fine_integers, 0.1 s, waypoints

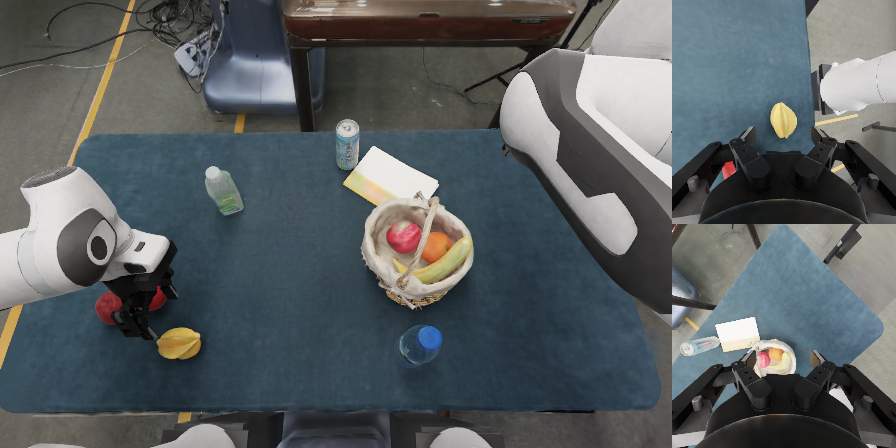R 462 -324 340, 9 -4 -100, -73 -68 -3, 85. L 263 328 126, -41 -16 -90, -91 8 40, 85. Camera 131 -24 854, 41 2 -91, 1 -100 -2
46230,-32396,34039,28743,-12483,1497,8482,26347,32818,12623,18735,-19661,-2382,8477

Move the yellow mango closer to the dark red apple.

46244,-32390,34044,28744,-12362,1627,8480,25716,33495,11519,18937,-19409,-2822,8467
